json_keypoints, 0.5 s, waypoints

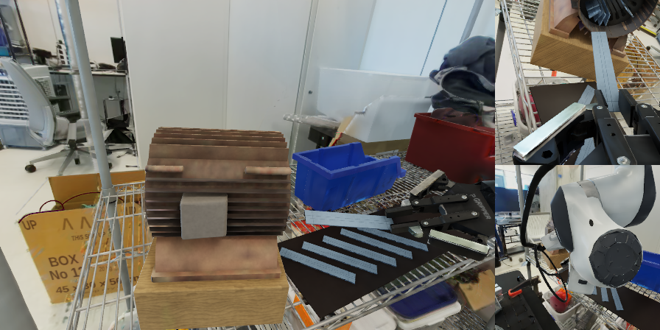R 499 102 146, 43 80 -41, 86 -23 46, 21. Camera 267 423 365, 87 -27 -42, -26 -96 7
{"arm": {"points": [446.6, 6.0, 195.6, 480.8, 106.8, 136.6, 516.4, 97.3, 155.5]}}

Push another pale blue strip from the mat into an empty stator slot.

{"arm": {"points": [444.4, 33.1, 211.0, 491.3, 131.1, 159.1, 508.0, 126.3, 169.0]}}
